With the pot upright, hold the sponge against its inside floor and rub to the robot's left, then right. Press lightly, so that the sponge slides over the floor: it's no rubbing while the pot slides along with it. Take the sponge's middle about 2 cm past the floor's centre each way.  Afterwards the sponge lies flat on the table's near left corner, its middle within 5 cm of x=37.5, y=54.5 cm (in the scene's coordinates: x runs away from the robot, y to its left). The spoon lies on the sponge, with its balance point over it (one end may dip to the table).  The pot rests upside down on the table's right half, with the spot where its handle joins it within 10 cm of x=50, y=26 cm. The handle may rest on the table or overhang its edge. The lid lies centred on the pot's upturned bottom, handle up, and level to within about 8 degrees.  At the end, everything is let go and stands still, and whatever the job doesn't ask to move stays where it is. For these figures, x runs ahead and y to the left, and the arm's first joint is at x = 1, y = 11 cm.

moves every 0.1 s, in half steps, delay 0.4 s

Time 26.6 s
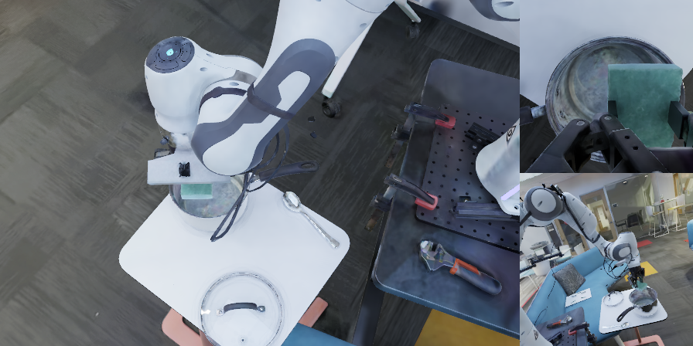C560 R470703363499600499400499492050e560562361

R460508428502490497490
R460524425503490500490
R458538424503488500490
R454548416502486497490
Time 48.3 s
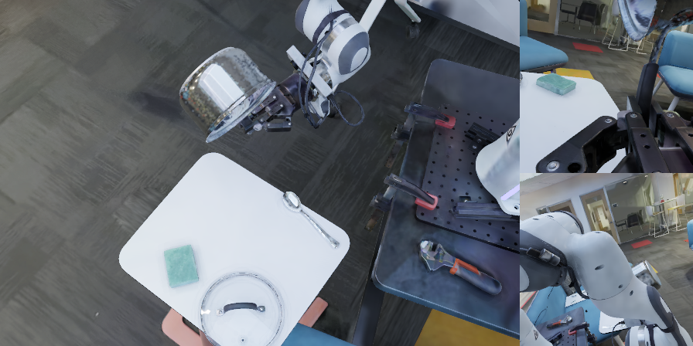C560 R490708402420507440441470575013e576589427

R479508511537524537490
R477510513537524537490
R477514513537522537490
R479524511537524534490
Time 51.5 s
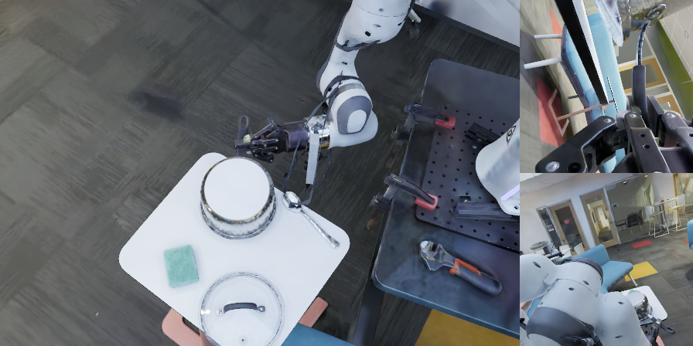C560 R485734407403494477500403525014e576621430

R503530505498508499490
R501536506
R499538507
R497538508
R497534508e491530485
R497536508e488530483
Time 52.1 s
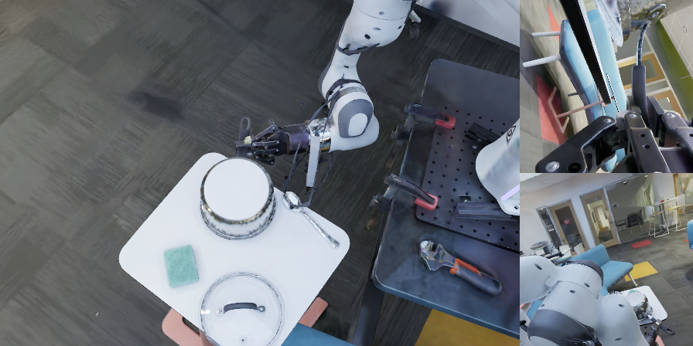C560 R486735407402493480501404528014e576623430

R497536508
R496540505506498499490
R499536504506496499490
R499530504506496499490
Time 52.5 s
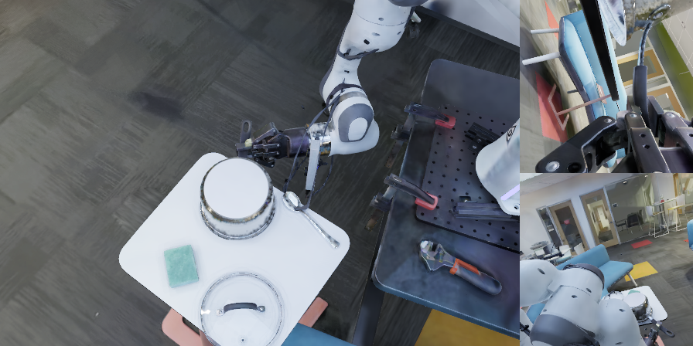C560 R486738407402493482502404528014e576625429

R499526504505496497490
R499522504505496497490
R499520504505496497490
R500520503505496497490
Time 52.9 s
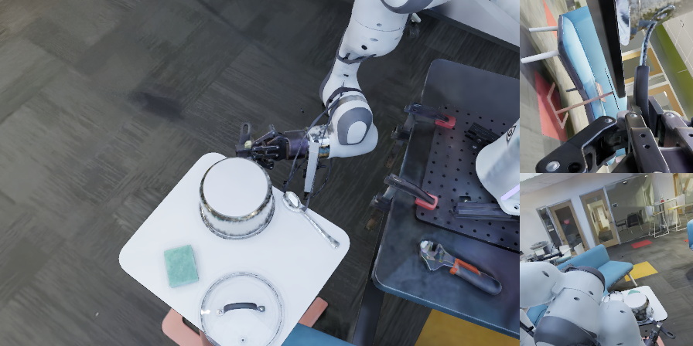C560 R486740407402492482503404528013e576628428

R500516503
R502512501
R503508500
R503506500
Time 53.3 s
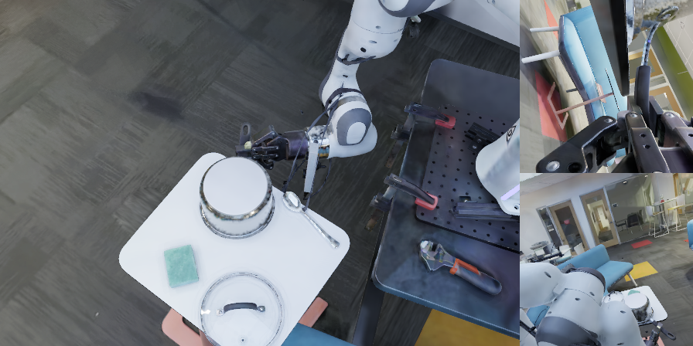C560 R486741408402492481502404527013e575629427

R501504498
hold
hold
hold
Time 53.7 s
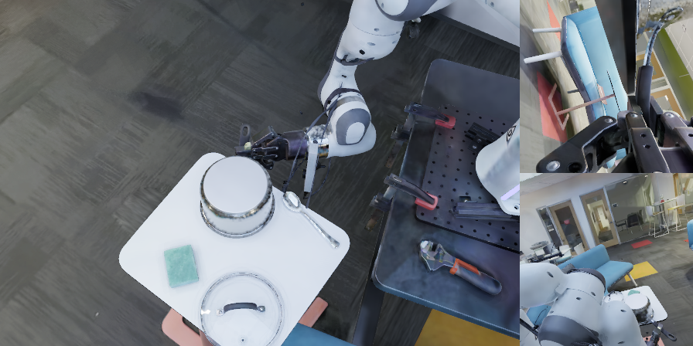C560 R486742408402493480502404526013e575629427

R501502498500500500533
R501502498500500500533
R501502498500500500531
R501500498500500500522
R501500498500500500513
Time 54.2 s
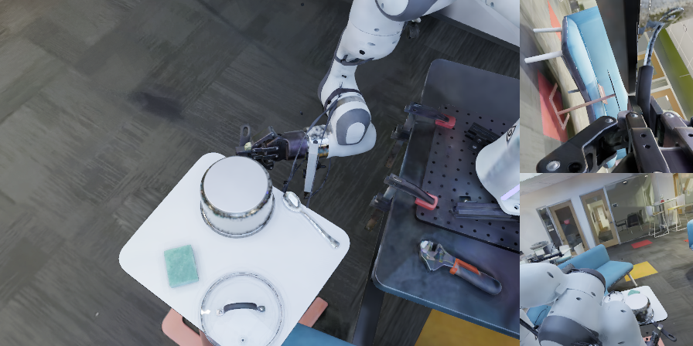C560 R486743408402493480502403526014e575629427

hold
hold
hold
hold
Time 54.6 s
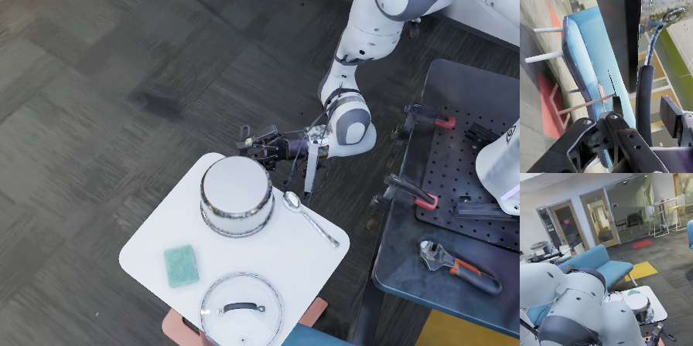C560 R486743408402493480501403526046e575629427

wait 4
R519500508
R539500515
R563490527502500497500
R582478534505498497500
R563430527514490488500
R538386517525482481500
R510348503535476474500
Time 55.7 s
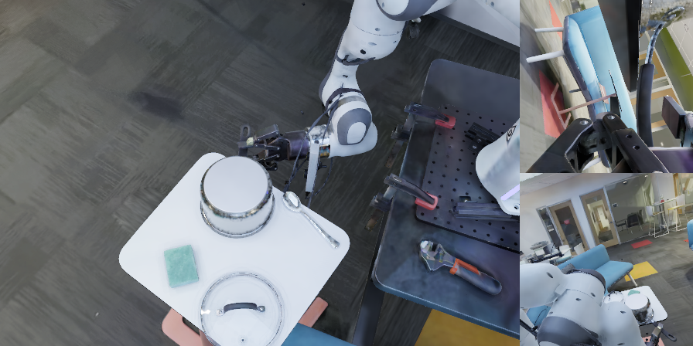C560 R489744409402495480500403526046e576628428

R499330492542470467500
R499324482542468462500
R505326474544468461500
R512332471542470462500
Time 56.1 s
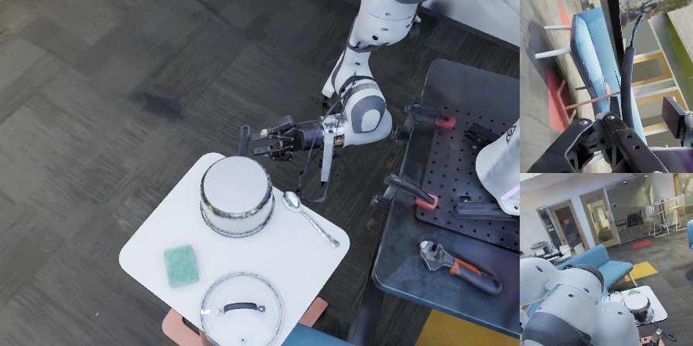C560 R495737414403502477494402520046e577615430

R516340470540470462500
R519356459538470464500
R518372448537470466500
R517396430535470469500
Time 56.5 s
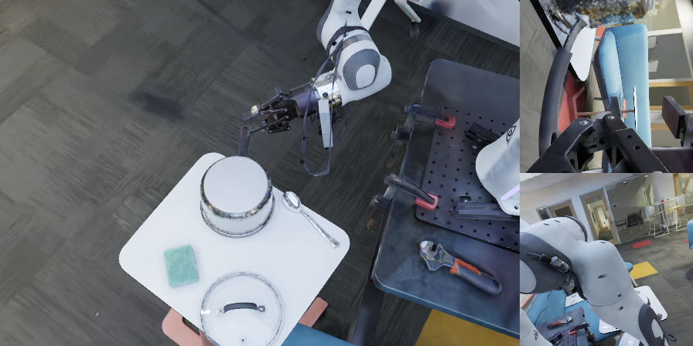C560 R491715414409524465476403496046e575584422

R517418414533470470500
R516444428523478480500
R515462423521478483500
R516474418521476483500
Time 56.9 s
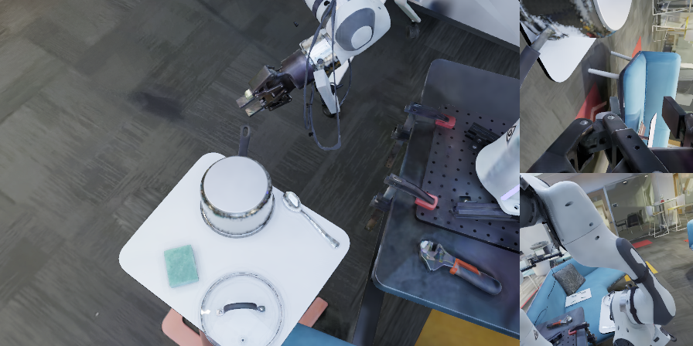C560 R491698408421546459462412473046e577560407

R513482421518478484500
R509482411518476484500
R506482405521474483500
R508482409520476485500
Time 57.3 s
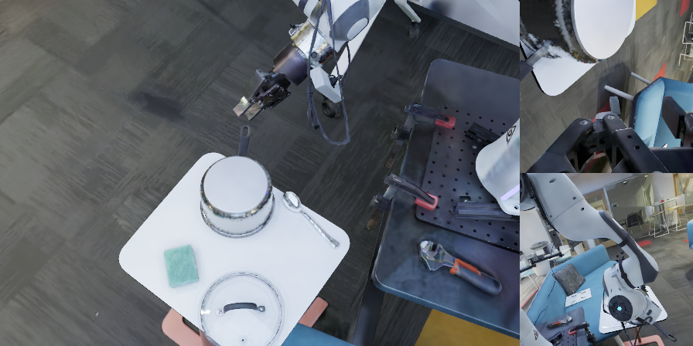C560 R492693397432560457458421456046e579550395

R507482407521476483500
R509482405521474483500
R509482411520476485500
R508482409520476485500
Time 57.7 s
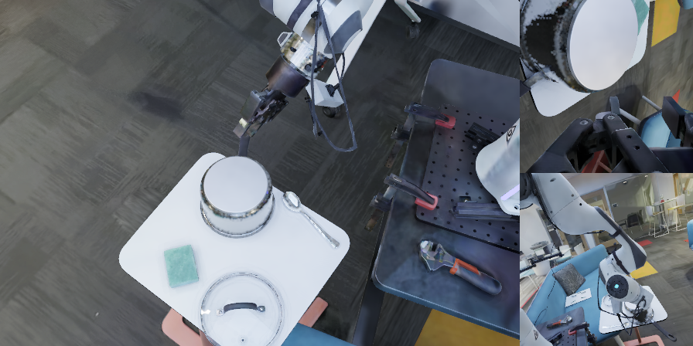C560 R492693384444569455459429443046e578548387

R507484407521476483500
R507484414520476485500
R505486410521476486500
R503488408521476486500
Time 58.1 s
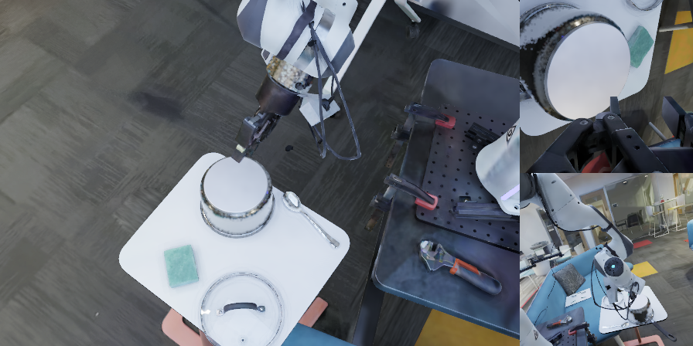C560 R492693371456578456462439430046e577546380

R504490414520478485500
R502494410521478486500
R502500410521478486500
R501504417521480486500
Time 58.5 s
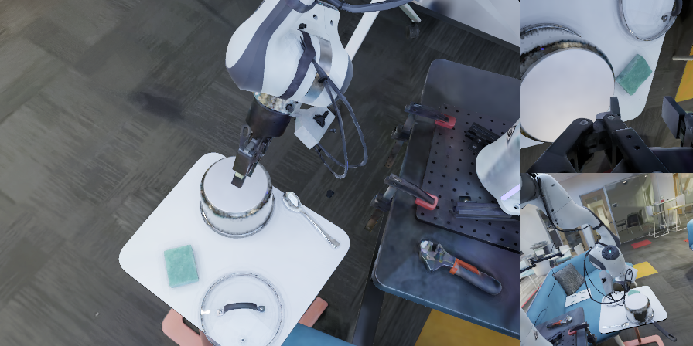C560 R492693358468586460468451419046e577545372

R500514419523480487500
R500524419523480487500
R499532420523480487500
R498546422525480487500
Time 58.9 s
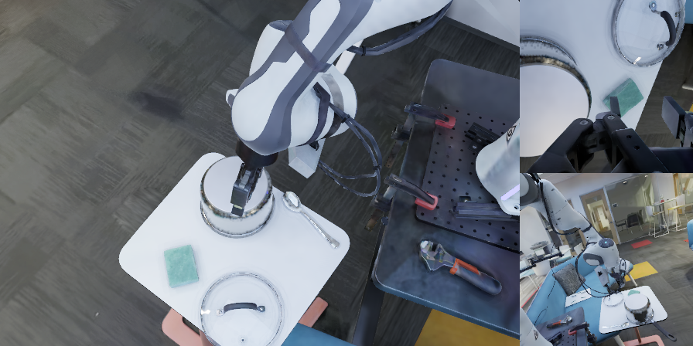C560 R492693344480592467477463410046e576546364

R498554422525480487500
R498558422525480487500
R499546446517486488500
R497542455517488488500
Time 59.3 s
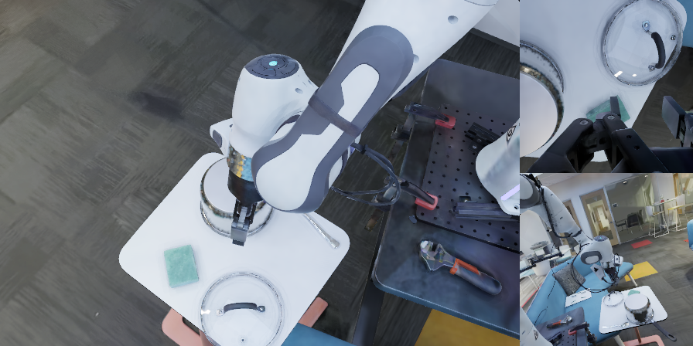C560 R493695331488596477486475404046e575548354

R497538462517490488500
R497534465517490488500
R498532463516490490500
R501528470514492488500
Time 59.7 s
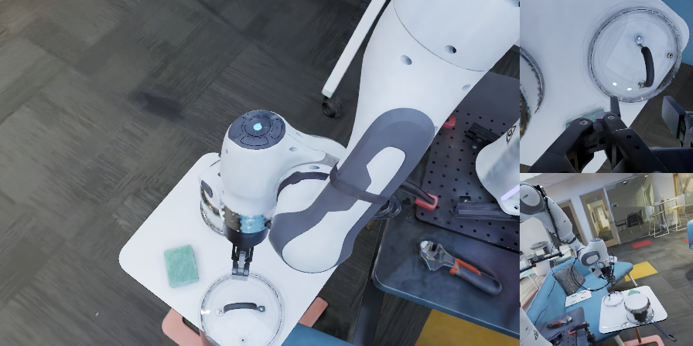C560 R493702319492599486495486401046e573552343

R500522480511494489500
R500518487510496490500
R501516493509496492500
R502516491509498492500
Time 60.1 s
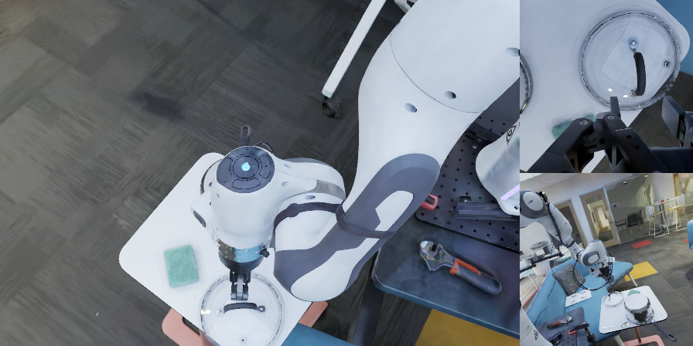C560 R492705313495600492501492400046e572556337

R505516491509498492500
R504516488510498490500
R505514491509498492500
R502510497509498492500
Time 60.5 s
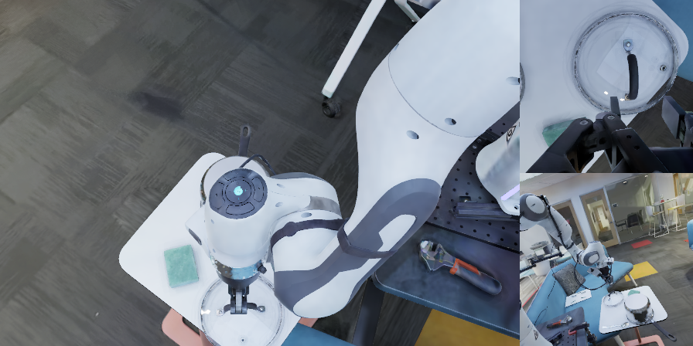C560 R492707311497600495504495400046e571559333

R503508502508500493500
R503504505505500494500
R505504507505502494500
R505502507505502494500
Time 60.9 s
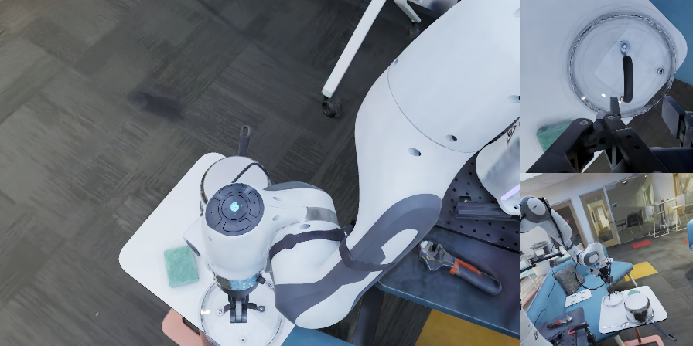C560 R492709308498600497505497400046e571560331

R503502505504502495500
hold
hold
hold
